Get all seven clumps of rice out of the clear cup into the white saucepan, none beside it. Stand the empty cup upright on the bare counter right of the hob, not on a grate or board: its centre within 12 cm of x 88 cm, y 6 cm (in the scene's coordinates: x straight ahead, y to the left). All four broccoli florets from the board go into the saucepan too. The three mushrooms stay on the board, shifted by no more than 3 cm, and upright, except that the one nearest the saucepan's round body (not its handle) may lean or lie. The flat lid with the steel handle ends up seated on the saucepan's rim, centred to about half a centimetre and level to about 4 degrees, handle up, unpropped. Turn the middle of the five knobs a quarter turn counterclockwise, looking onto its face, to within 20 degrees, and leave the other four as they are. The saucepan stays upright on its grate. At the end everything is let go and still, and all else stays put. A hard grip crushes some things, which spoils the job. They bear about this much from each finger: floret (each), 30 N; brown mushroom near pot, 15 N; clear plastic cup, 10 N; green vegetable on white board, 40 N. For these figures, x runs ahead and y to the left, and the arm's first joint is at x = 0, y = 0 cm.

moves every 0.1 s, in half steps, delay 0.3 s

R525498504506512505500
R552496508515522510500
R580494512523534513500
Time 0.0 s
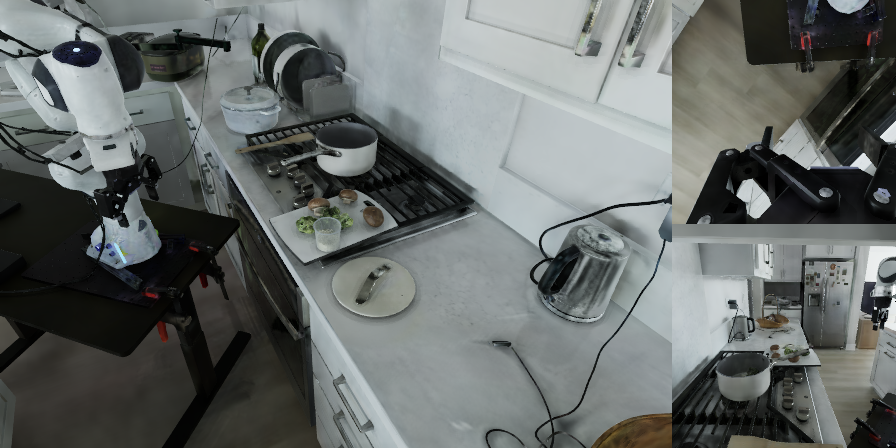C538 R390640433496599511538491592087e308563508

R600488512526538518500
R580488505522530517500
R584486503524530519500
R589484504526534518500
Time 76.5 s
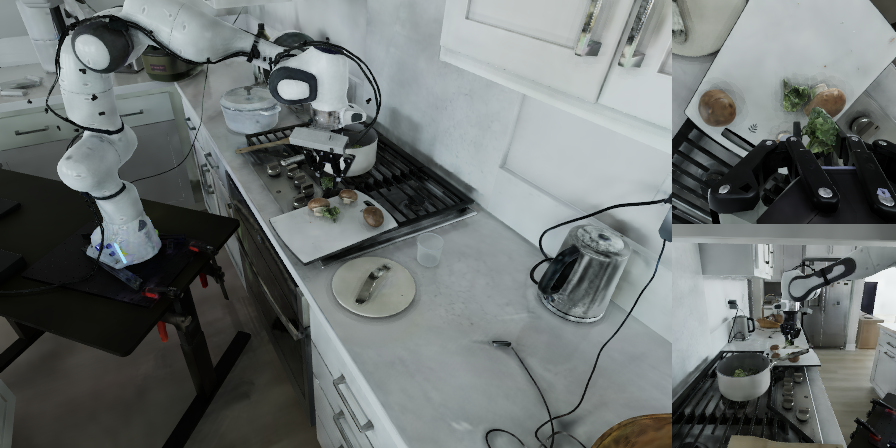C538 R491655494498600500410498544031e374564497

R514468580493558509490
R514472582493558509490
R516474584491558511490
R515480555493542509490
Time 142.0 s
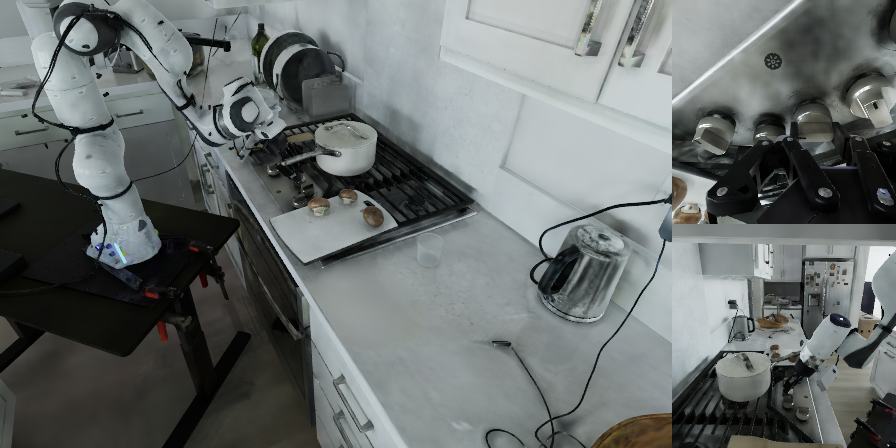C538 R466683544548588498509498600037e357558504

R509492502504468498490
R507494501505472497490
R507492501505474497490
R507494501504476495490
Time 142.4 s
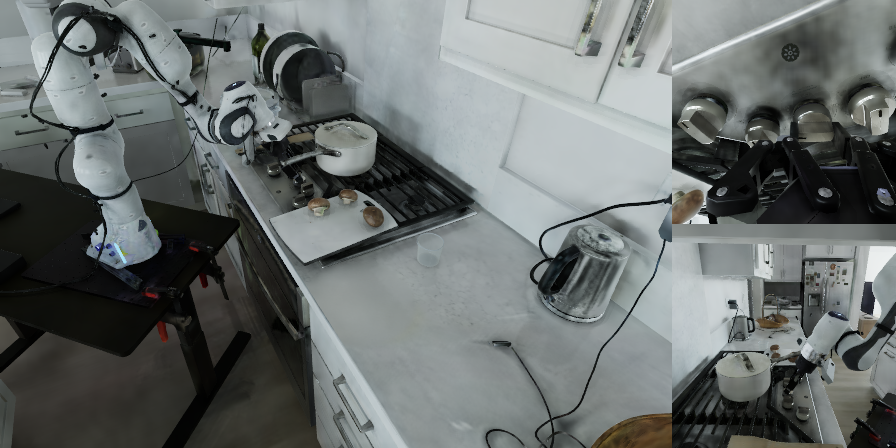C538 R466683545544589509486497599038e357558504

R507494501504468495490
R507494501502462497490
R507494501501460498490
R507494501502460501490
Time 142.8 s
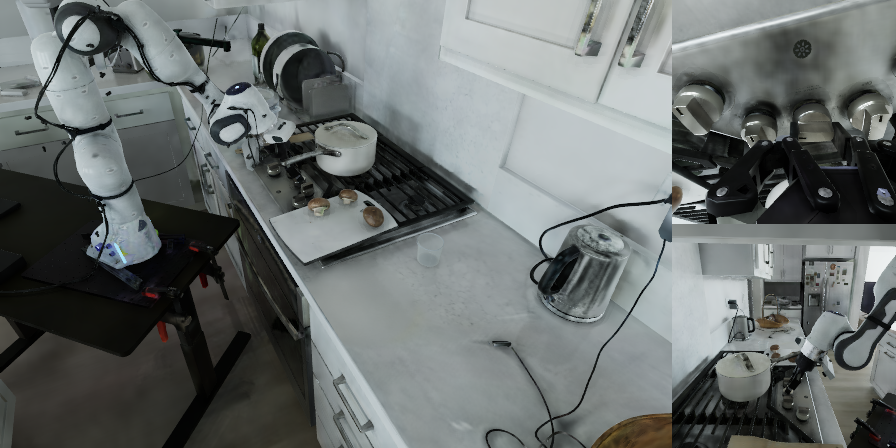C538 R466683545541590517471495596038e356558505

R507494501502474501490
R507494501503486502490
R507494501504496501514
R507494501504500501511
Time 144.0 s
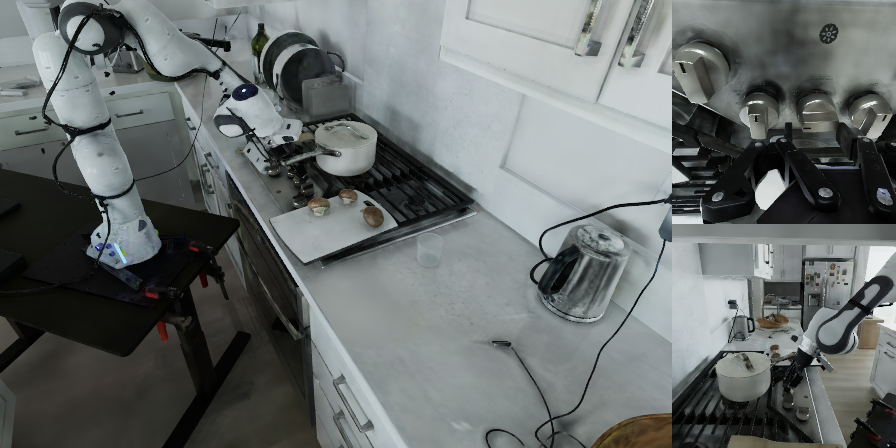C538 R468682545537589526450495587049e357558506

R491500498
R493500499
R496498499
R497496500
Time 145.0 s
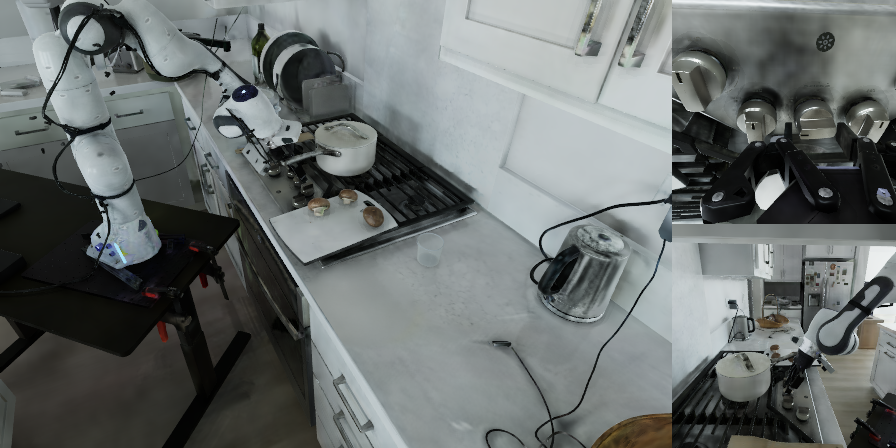C538 R467683545536590526450495586049e357558506

hold
hold
hold
hold
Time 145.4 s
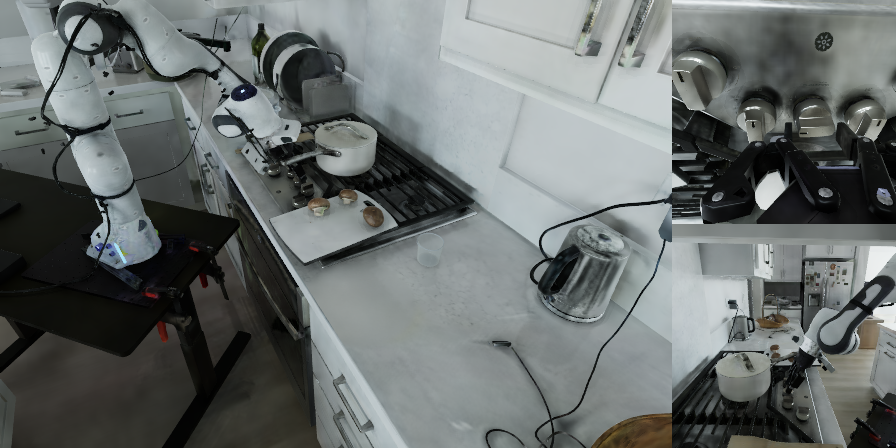C538 R467682545536589527450495586049e356558505

R482496491
R462492483
R444466481501510493500
R430440483501520486500
R423412491503532480500
R417396496504538475500
R425400495504538475500
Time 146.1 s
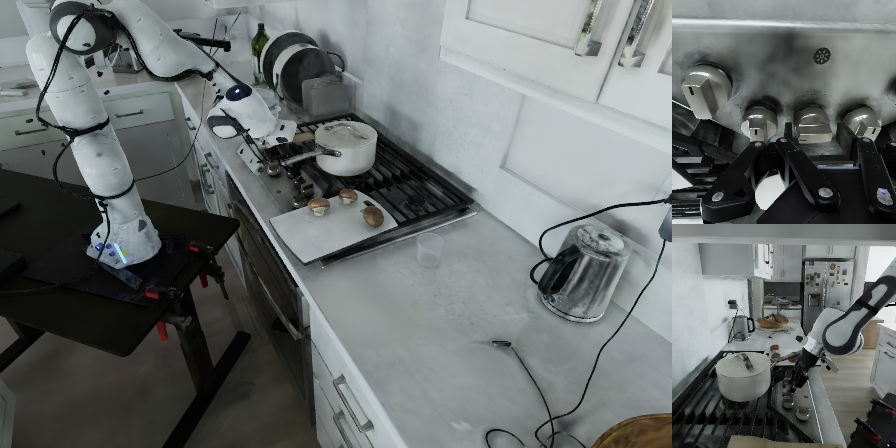C538 R463681543538589525451496587049e351557503

R435412489503536477500
R457442484502524484500
R475468483502516491500
R490486487502508497500
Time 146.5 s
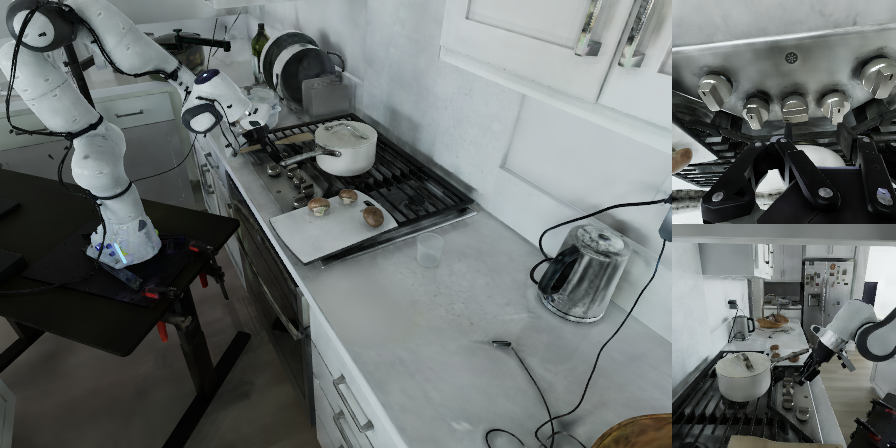C538 R453668544551584519465499594049e332557501

R498496493503506500500
hold
hold
R503500502
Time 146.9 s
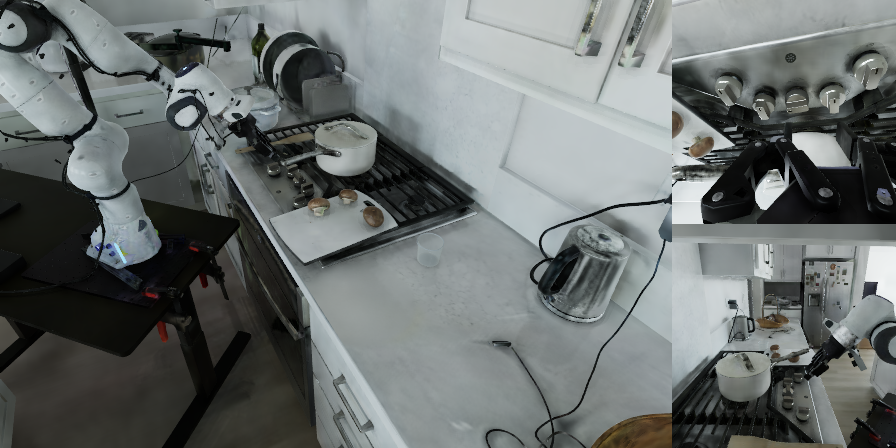C538 R449662542557581516472501596049e318559503

R503500502
R503500502
R504500501
R504500501
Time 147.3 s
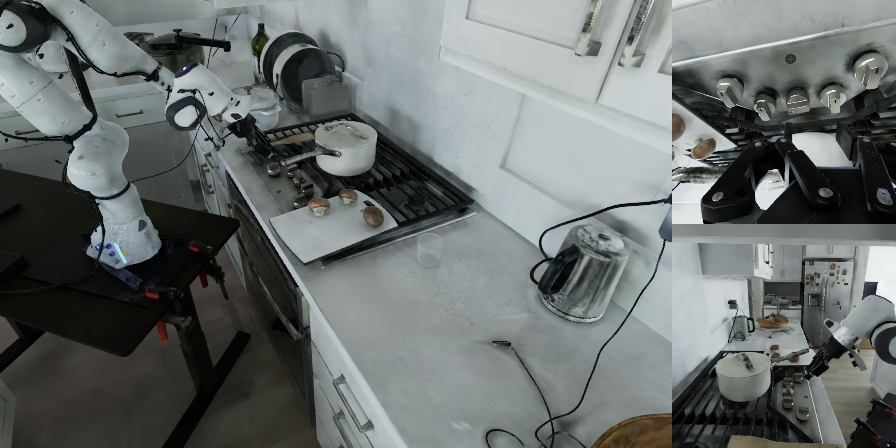C538 R449662542557581515474500596049e318559502

R504500501
R504500501
R503500502
R503500502
R502500504
R502500504
R502500504
R502500504
hold
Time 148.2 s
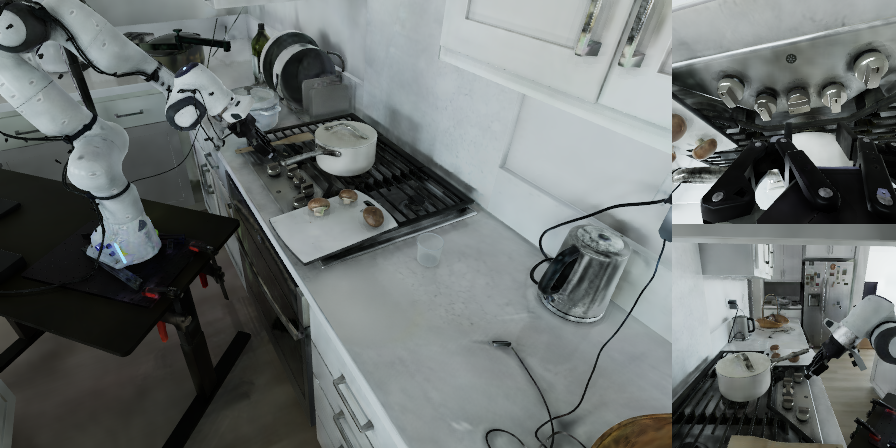C538 R449662542557581515474500597049e318559502

hold
hold
hold
hold
hold
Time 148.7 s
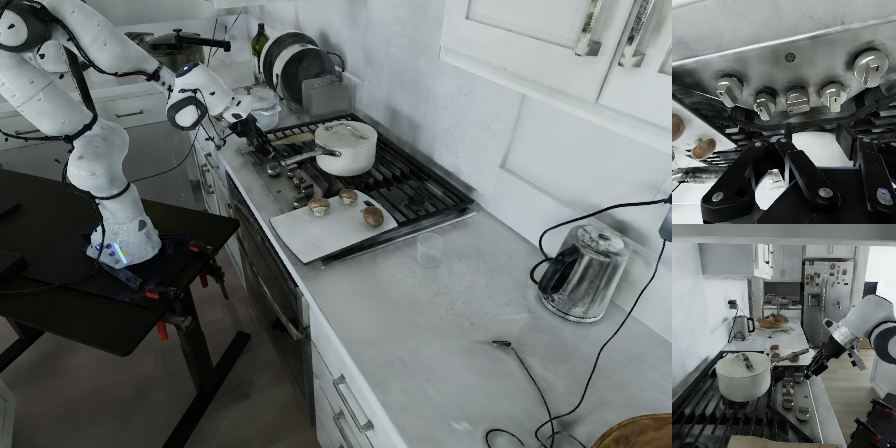C538 R449662542557581516474500597049e319559503

hold
hold
hold
hold
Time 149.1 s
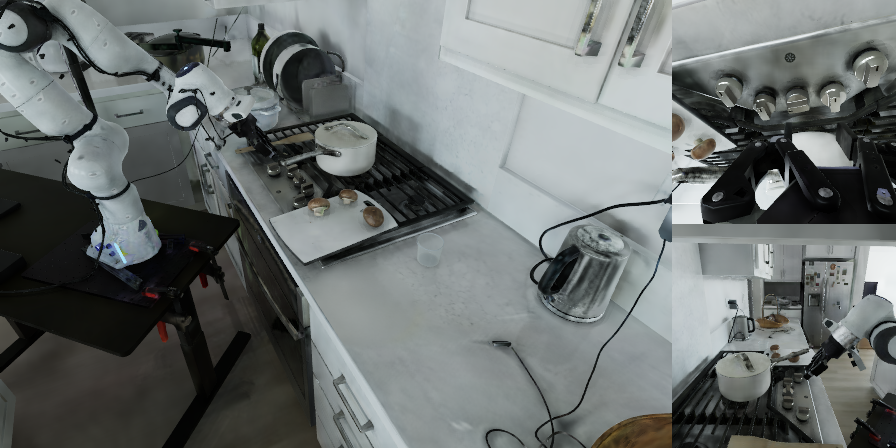C538 R449662542557581516474500597049e319559503

done
